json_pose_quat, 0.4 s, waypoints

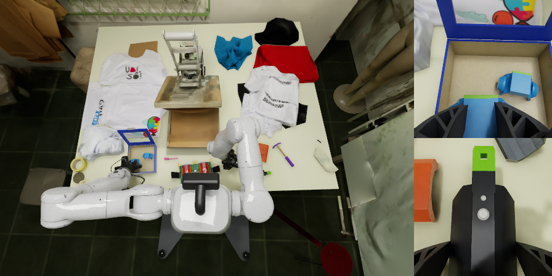R 260 -163 49, -10 -40 -91, -97 23 1, 58. L 236 438 126, 57 8 -81, 13 -99 -1, 30. Camera -15 -31 1343, 32 2 -95, 2 -100 -1
{"right": {"position": [0.260, -0.163, 0.049], "rotation": [0.168, 0.606, -0.767, 0.128], "gripper": 0.058}, "left": {"position": [0.236, 0.438, 0.126], "rotation": [0.026, -0.951, -0.058, -0.303], "gripper": 0.030}}

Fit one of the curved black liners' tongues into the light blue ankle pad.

{"right": {"position": [0.259, -0.113, 0.118], "rotation": [0.138, 0.526, -0.837, 0.057], "gripper": 0.047}, "left": {"rotation": [0.026, -0.950, -0.058, -0.304], "gripper": 0.000}}
